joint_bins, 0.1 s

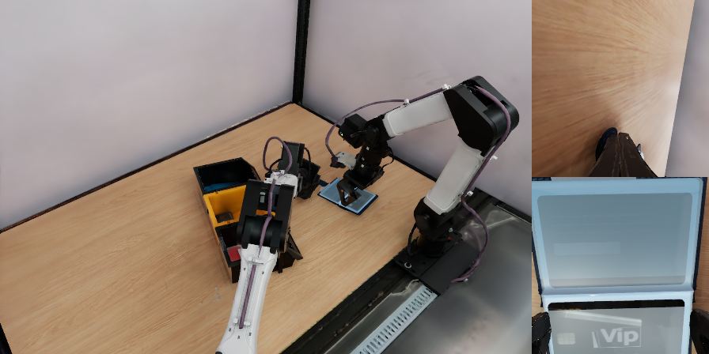R joints -2 81 39 -38 -2 -10, 243 -310 24, 17 2 -98, 14 -99 0, 89. L joints -52 158 126 -2 22 -74, 368 -288 13, 17 -83 -53, 6 -52 85, 0. Camera -245 431 796, 58 -50 -64, -65 -76 0

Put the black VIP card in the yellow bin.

128 128 128 129 127 128 230 128 128 127 129 128 128 1
